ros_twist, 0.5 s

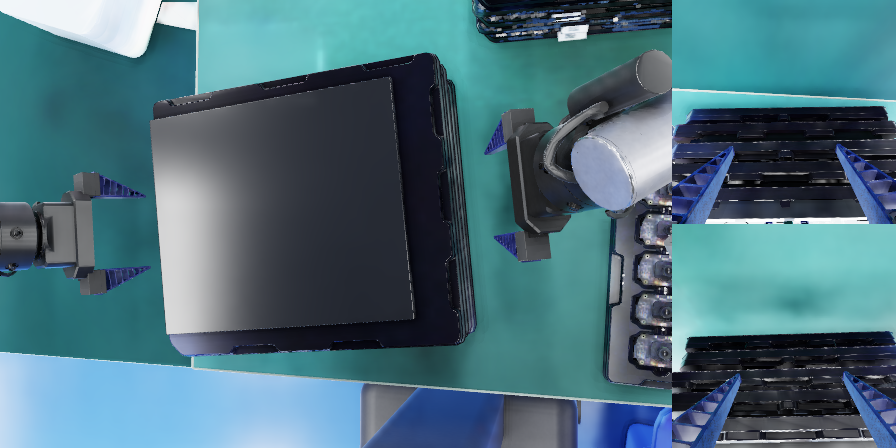R 368 -141 103, -6 45 -89, -99 -12 1, 103. L 317 369 105, 4 -45 -89, 99 10 -1, 103. Camera 309 -203 924, 2 31 -95, 1 -95 -31

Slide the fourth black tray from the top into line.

right_twist: {linear: {x: 0.006, y: -0.035, z: 0.080}, angular: {x: 0.00, y: 0.00, z: 0.00}}
right_gripper: {position: 0.103}
left_twist: {linear: {x: -0.001, y: 0.034, z: 0.079}, angular: {x: 0.00, y: 0.00, z: 0.00}}
left_gripper: {position: 0.103}
